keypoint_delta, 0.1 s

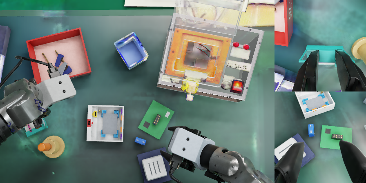R 78 768 6, -69 67 28, 39 1 92, 49. L -204 792 83, -1 100 -1, 44 -1 -90, 22. Camera 859, 1 99 15, 100 -1 0

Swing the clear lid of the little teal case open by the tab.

R500500500502500504498500496 L500500500496499507503499493
